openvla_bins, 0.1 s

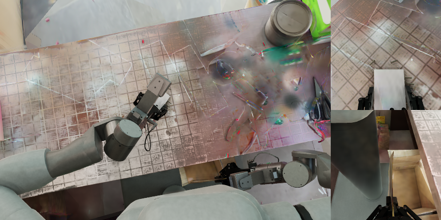R 165 219 992, -74 23 64, -15 -97 18, 2. L -34 -25 963, 29 -35 89, 82 57 -4, 59. Camera 961, 0 -17 -98

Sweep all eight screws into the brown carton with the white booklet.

128 128 128 128 128 128 0 138 135 127 128 129 135 65
